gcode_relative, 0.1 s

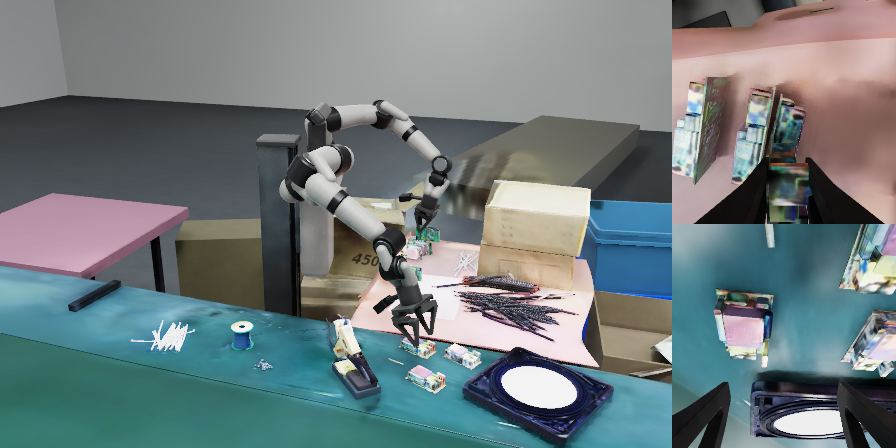R 374 -565 97, 33 -19 -92, 51 86 0, 66. L 379 216 92, -22 9 -97, 33 94 1, 22. Base. Camera 320 -1876 863, -11 93 -34, 99 12 0

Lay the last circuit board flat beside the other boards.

T1 G91 G1 X2.8 Y9.9 Z6.3 A0.3 B-0.1 C1.6 S68.0
T2 G91 G1 X0.0 Y0.0 Z0.0 A0.0 B0.0 C0.0 S7.1
